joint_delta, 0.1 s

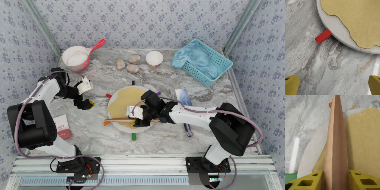R joints 50 94 49 -5 -25 -34, 202 47 73, 5 71 -70, 99 3 10, 27. L joints 11 93 63 -53 39 80, 317 270 100, 22 -59 -77, -93 -36 1, 80. Camera -113 -3 857, 50 0 -86, 0 -100 -1

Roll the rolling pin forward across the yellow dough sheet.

R519469469549536528490 L500500500500500500501
